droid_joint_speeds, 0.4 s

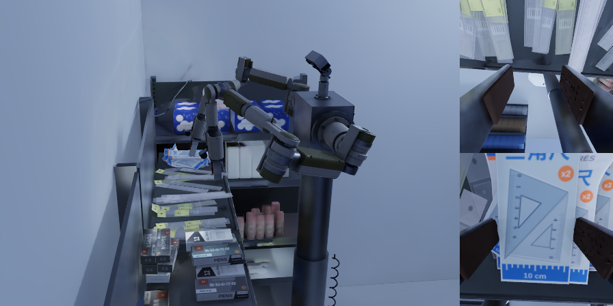R joints 9 48 -107 -96 -85 -115, 527 -273 60, 28 4 -96, 2 -100 -3, 81. L joints -23 58 -93 -115 101 -68, 450 243 153, -7 -3 -100, 8 -100 2, 50. Camera 566 1774 793, -10 -93 -34, -99 11 0

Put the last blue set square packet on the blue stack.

[0.00, -0.24, -0.18, 0.00, 0.04, -0.11, 0.12, 0.00, 0.00, 0.00, 0.00, 0.00, 0.00, 0.42]
